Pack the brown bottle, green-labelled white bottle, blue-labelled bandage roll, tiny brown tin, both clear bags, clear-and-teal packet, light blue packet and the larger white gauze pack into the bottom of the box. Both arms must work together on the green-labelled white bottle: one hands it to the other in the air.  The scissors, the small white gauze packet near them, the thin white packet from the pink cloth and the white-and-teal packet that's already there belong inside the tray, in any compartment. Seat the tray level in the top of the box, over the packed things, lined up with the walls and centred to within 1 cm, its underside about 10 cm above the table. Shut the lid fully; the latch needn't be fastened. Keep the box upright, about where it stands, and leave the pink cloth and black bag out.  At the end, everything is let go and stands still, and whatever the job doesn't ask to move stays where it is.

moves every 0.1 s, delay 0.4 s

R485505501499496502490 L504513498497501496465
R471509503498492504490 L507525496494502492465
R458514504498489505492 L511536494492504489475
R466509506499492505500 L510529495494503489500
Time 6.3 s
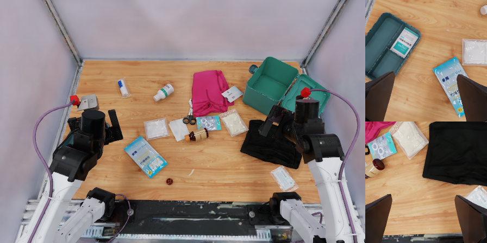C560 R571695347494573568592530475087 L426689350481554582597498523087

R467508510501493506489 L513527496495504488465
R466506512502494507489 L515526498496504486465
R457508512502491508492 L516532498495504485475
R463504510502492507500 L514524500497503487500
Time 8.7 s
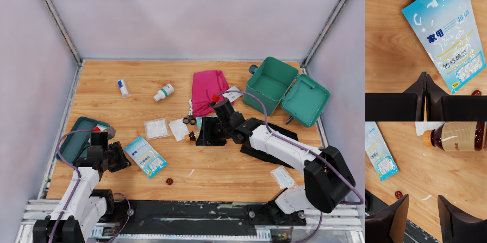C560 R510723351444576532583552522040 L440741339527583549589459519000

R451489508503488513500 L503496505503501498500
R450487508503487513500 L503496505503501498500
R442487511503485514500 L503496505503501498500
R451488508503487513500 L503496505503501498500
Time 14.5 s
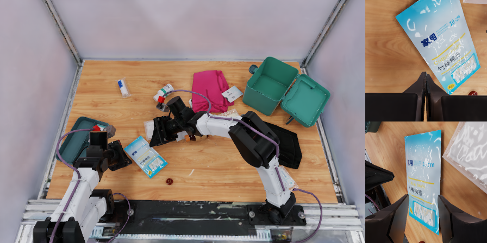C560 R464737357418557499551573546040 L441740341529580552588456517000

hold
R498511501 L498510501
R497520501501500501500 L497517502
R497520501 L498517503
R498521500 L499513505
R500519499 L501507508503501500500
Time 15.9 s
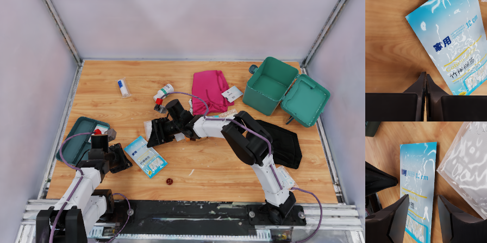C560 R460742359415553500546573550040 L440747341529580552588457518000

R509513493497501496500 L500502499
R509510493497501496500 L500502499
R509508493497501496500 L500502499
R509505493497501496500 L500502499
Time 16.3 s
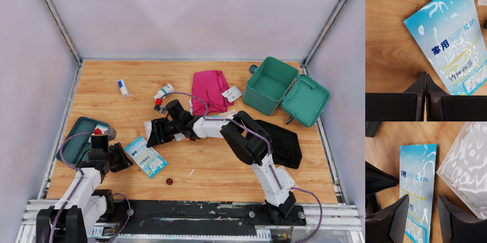C560 R460743359415552500545574550039 L440747342529579553588456517000

R509505493497501496500 L500502499
R509506493497501496500 L500502499
R509506493497501496500 L500502499
R509506493497501496500 L500502499
R509506493497501496500 L499502500
R509506493497501496500 L499502500
R509506493497501496500 L499502500
R508506494497501496500 L499502499
R507505495497501496500 L499502499
R505505497498501496500 L499502499
R505505498498501497500 L499502499
R505505498498501497500 L499502499
R504505498498501497500 L499502499
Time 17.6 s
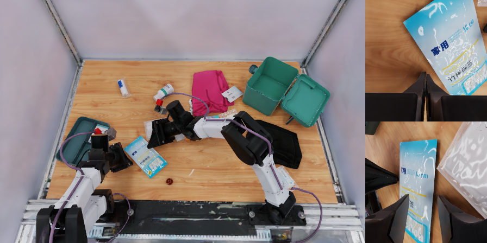C560 R461743358415553500546574550039 L441747342529579554588456517000

R504505498498501497500 L499502498
R504505498498501497500 L499502498
R504505498498501497500 L499502498
R504505498498501497500 L499502498
R504505498498501497500 L499502498
R504505499498501497500 L499502498
R503504499 L499502498
R502504500 L500502498
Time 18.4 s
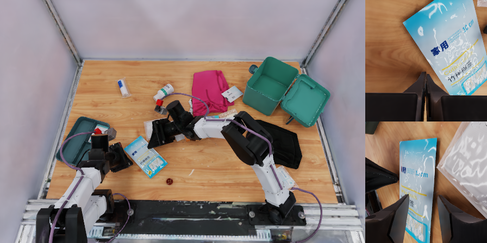C560 R461743358415553499546574550039 L441747342529579554588456517000

R502504500 L500502498
R502504500 L500502498
R502504500 L499502498
R501504500 L499502498
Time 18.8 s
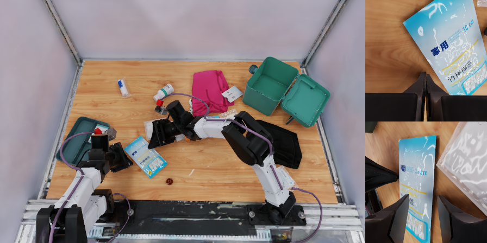C560 R461743357416554499547574549039 L441747342529579554588456517000

R501504500 L499502498
R501504501 L499502498
R501504501 L499502498
R501504501 L500502498
R501505501 L500500498
R501506501 L500499498
R501506500 L501499500
R501506500 L503499503
R501506501 L505499505
R501506501 L506499507
R501506501 L505499507
R501505501 L505499506
R502505501497501502500 L504498506
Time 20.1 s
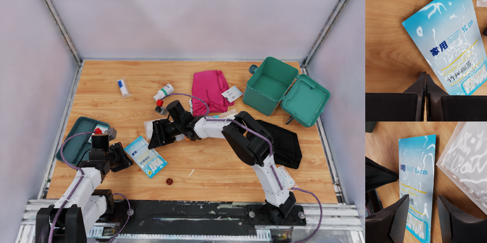C560 R461743357416554499547574549039 L441747342530579554588456517000

R502505501494501504500 L504498506
R503504502491500507500 L504499507
R503504502489500509500 L504498508
R500504501491499508500 L506498510
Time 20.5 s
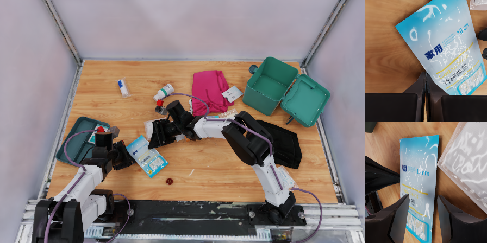C560 R461743357416554499547574549039 L444747344531579554588455516000

R498504502494499507500 L508498511
R497504502497499505500 L510498512
R497504502499499505500 L510498513
R498505503499499504500 L508498512
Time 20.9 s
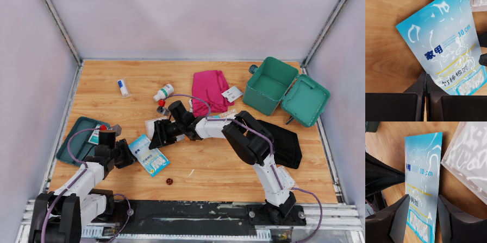C560 R462743356414552496545578543039 L445747346531579553588455516000

R500500500500500500500 L500500500500500500500
L500500500
L497498499
L497500497
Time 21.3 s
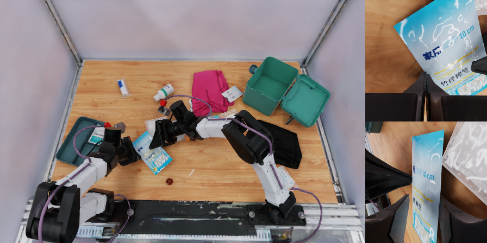C560 R462743356413550495544580541039 L449747348531579553588455515000

L497500497
L497500497
L498500497
L498500497
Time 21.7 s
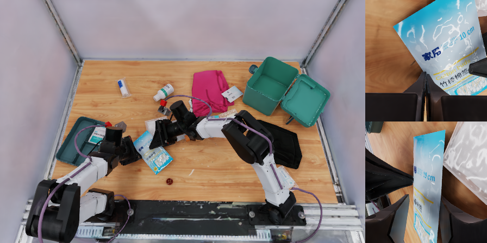C560 R462743356413550495544580541039 L449747349531579553588455515000

L498500497
L498500497
L498500497
L498500497
L499500498
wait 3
L502500501
L504500503
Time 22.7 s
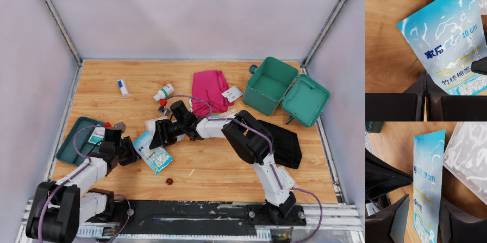C560 R463743356413550495544580541039 L449747348531579553588455516000

L505500505
L507500507
L508499509
L509498511
L507498510
L505498508
L503498507
L503498506
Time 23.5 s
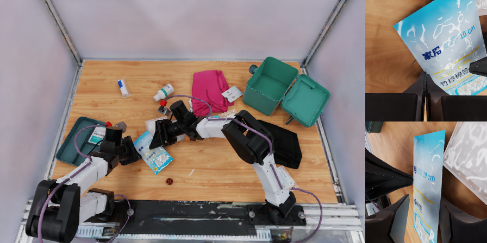C560 R463743356413550495544580541038 L450747349532579553588455515000

L503498506
L503498506
L503498506
L503498506
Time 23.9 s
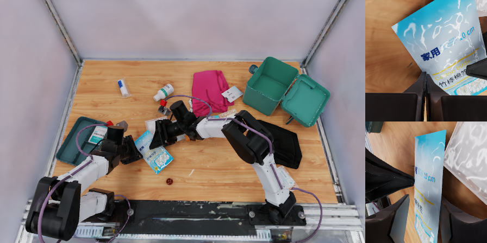C560 R463743356413550495544580541038 L450747349532579553588455515000

R500500500500500502462 L503498506
R500499500499499504462 L503498506
R497494500501499505475 L498490502
R496492501503499505493 L493483497
R496488501503500504494 L486473490
R495483500504500504494 L482462487
R494478499504500504494 L482453490502500500500
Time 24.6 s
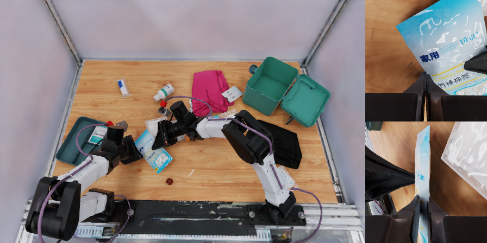C560 R463743355413550493544581538008 L450747349532579553588455515000

R495475500504500504495 L485450490
R495476501504500504500 L491458490501503499500
R494473501505500504500 L497472493500503498500
R492466500505500504500 L504482497500504498500
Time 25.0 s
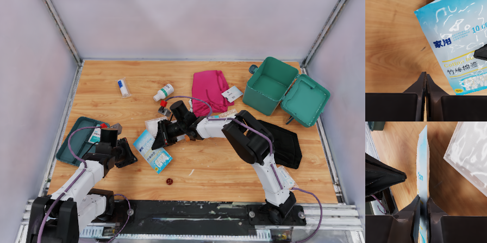C560 R463741355413549492543582537006 L445742344528581552589458519000

R492460501505500505500 L506485503502503497500
R490456502506499506497 L506484509504502497500
R488454504507499508497 L506482513506502497500
R486456506508499509497 L506481515507502497500
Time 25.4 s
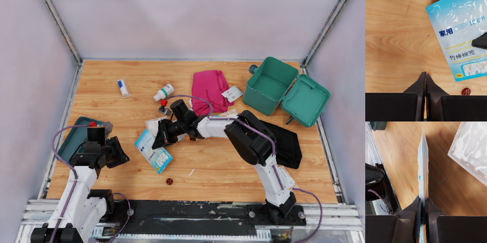C560 R464740354414551493545582536004 L440733340526582552589459520000

R484454508509498511497 L506481516507502497500
R483452509509498511497 L506481516507502497500
R483451509510498512497 L505481516507501497500
R483449508510498512497 L505481516507501497500
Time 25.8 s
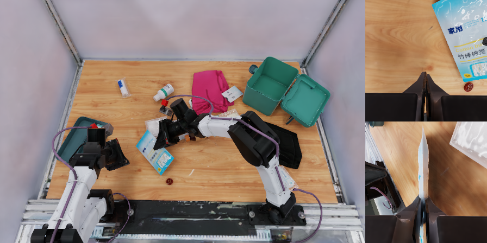C560 R465738353416554492549581533004 L440734338527583548589460520000

R483449508510498512497 L505481516507501497500
R483450509510498512497 L505480516507501497500
R483453509510498512497 L505480516507501497500
R483457508510498512497 L505482515507501497500
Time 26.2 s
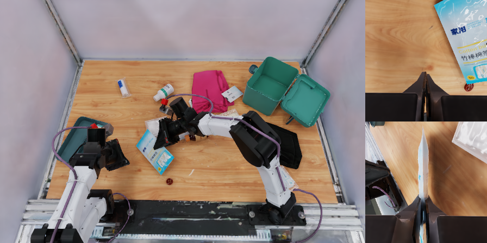C560 R466736352417555491550580532004 L440734338527584548589460520000

R484459508510498512497 L504487512505501498500
R483460508510498513497 L504488511505501498500
R483460509511498513497 L504488511505501498500
R483459509511498513497 L504488511505501498500
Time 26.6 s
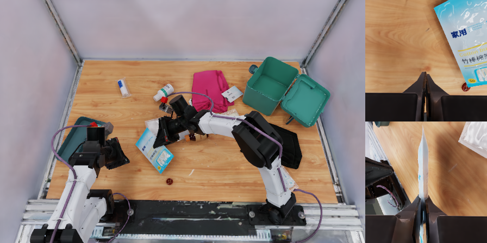C560 R466733353417555491550580532004 L440733339527583549589459519000

R483459509511498513497 L504488511505501498500
R483460509511498513497 L504488511505501498500
R483459509511498513497 L504488511505501498500
R483459509511498513497 L504488511505501498500
R483459509511498513497 L503489511505501498500
R483459509511498513497 L503492509504500499500
R483460509511498513497 L502495506503500499500
R483461509510498512497 L501497505
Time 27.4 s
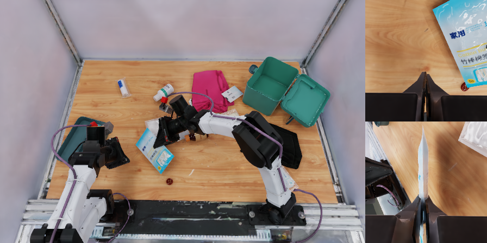C560 R466733352417556491551580532004 L441732340528582550589458519000

R485468508509498511497 L500497505
R488478506507499509497 L501497505
R490485504505499507497 L501497504
R491486504505499507497 L501497504
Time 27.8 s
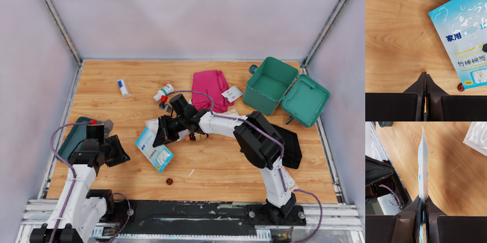C560 R465730353416554492549581534004 L441730341529581551589457517000

R491487504505499507497 L501497505
R491487504505499507497 L501497505
R491487504505499507497 L501497504
R491487504505499507497 L501497504
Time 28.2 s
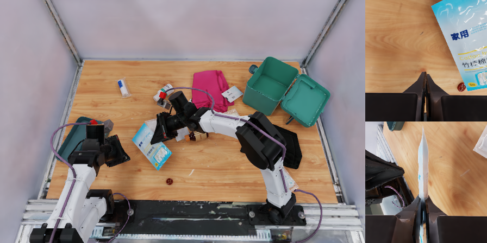C560 R464726354415552493546581536004 L441730341529581551589457517000

R492487504505499507497 L501497504
R492488504504499506497 L501497504
R493489503504499505497 L501497504
R494490503503499505497 L501497504
R494490503503499505497 L501497504
R494490503503499505497 L500498503
R494490503503499505497 L500498502
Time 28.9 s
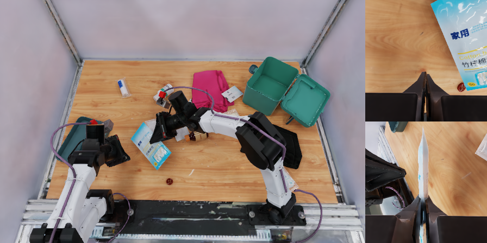C560 R463725354414551494545581537004 L441730341529581551589457517000

R494490503503499505497
R494490502503499505497
R495492501502499504497
R497494500501499503497
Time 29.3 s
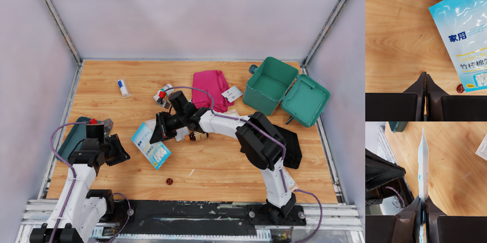C560 R463725354414550494545581538004 L441730342529580553589457517000

R498495499
R499496498
R499496498
R499496498
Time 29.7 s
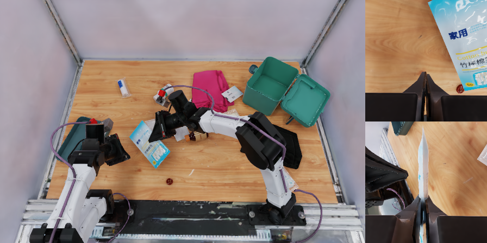C560 R462724355413548495543581540004 L441730342529580553589457517000

R499497498
R499497498
R499497498
R499497498
R499497498
R499497498
R499497499
R500498499
hold
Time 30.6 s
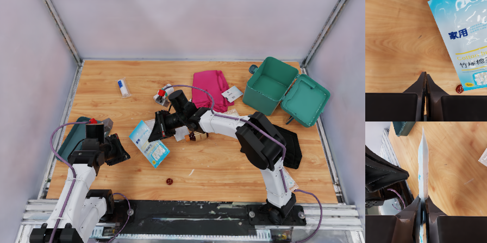C560 R461724355412547495542582540004 L441730342529580553588457517000

hold
hold
hold
R512495508500504498497
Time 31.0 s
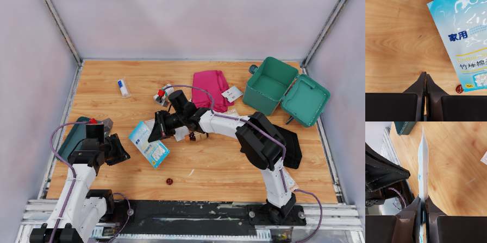C560 R461723355412547494541582540004 L441730342529580553588456517000

R525491516501508496497
R537489523501512494497
R536496520500512493497
R541506523499514490497
R543516521497514487497
R549521522496515485497
R541521517496513486497
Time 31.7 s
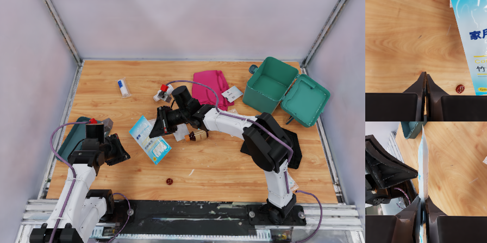C560 R465715358410544499540582542004 L441730342529580553588456517000

R543517520498513487497
R544515520498513487497
R550515521498515486497
R543517517497513487497
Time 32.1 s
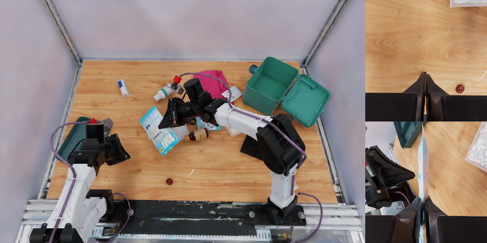C560 R474711364413548510547580537004 L441730342529580553588456517000

R545516518498513487497
R545517518497513486497
R550516521497514486497
R542516517497512487497
